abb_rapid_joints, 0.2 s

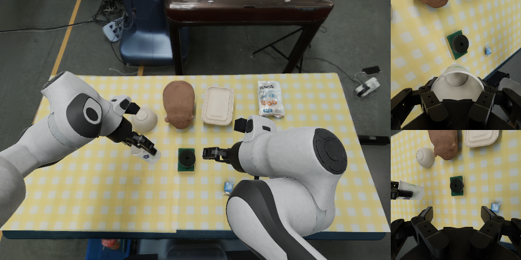R joints 35 -35 -24 -161 11 146 -31, 393 -110 272, 22 40 -89, -10 -90 -43, 85. L joints 11 4 -15 -131 -31 116 -5, 453 123 192, -25 -46 -86, -37 -77 52, 66. Camera 234 -42 864, 39 0 -92, -3 -100 -1
T_ROB_R: MoveAbsJ [35.2,-35.1,-23.9,-160.6,11.5,146.0,-31.4], vmax, fine, tool0;
T_ROB_R: g_MoveTo 85.0;
T_ROB_L: MoveAbsJ [11.4,3.9,-15.2,-130.6,-30.8,116.5,-4.6], vmax, fine, tool0;
T_ROB_L: g_MoveTo 66.0;

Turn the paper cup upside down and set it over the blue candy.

T_ROB_R: MoveAbsJ [52.1,-35.0,-39.3,-163.9,15.0,160.3,-61.9], vmax, fine, tool0;
T_ROB_L: MoveAbsJ [12.6,10.9,-15.7,-122.4,-41.9,103.5,0.9], vmax, fine, tool0;
